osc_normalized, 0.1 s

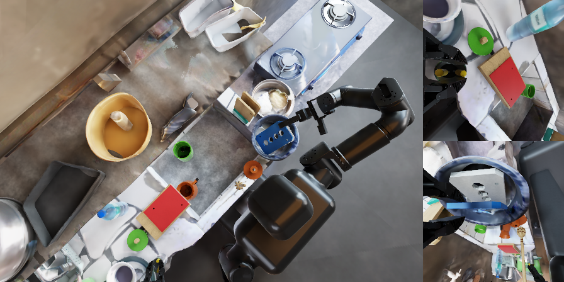R 203 -382 263, 33 70 -63, 19 61 77, 28. L 179 535 252, 50 -41 -77, -64 -77 0, 29. Camera 245 97 1472, 13 -13 -98, -71 -70 0

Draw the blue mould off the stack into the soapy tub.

[0.000, -0.010, 0.006, 0.000, 0.000, 0.000, 0.41, 0.000, 0.000, 0.000, 0.000, 0.000, 0.000, 0.37]
